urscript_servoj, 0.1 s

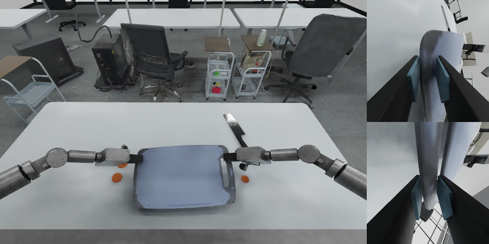R joints 130 -64 33 77 88 -39 9, 466 -186 91, 29 79 -54, -29 61 74, 20. L joints -108 -61 139 -94 -70 37 -16, 461 192 87, 28 -79 -54, -28 -61 74, 21. Torso joints 18. Base. Camera 71 0 729, 69 0 -73, 0 -100 0
servoj([2.2722, -1.1208, 0.5715, 1.3488, 1.5368, -0.6885, 0.1649]) # right
rq_move(193) # right
servoj([-1.8815, -1.0685, 2.4328, -1.6423, -1.2220, 0.6442, -0.2734]) # left
rq_move(190) # left
set_torso([0.018])
set_base([0.000, 0.000, 0.0000])

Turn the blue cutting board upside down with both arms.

servoj([2.3187, -1.1382, 0.5260, 1.3181, 1.4900, -0.7148, 0.2709]) # right
rq_move(208) # right
servoj([-1.9252, -1.0899, 2.4674, -1.6061, -1.1599, 0.6778, -0.3779]) # left
rq_move(206) # left
set_base([0.000, 0.000, -0.0003])
